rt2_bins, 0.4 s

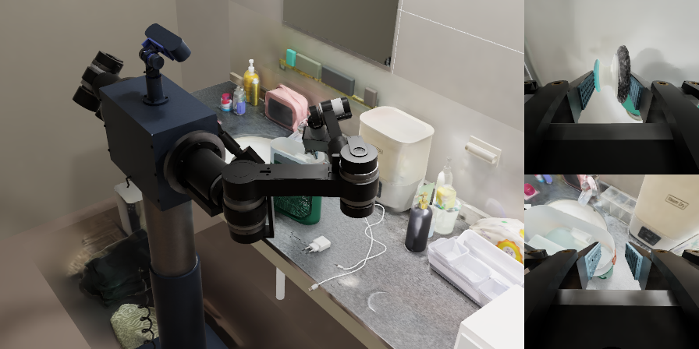R 521 -75 274, 50 41 -76, 64 -77 0, 37. L 581 252 -80, 44 -53 -72, -46 55 -69, 43. Camera -590 -1270 1310, 49 67 -56, 81 -59 0

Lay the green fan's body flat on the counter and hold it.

0 138 135 112 128 128 128 146 133 122 102 128 128 128 155
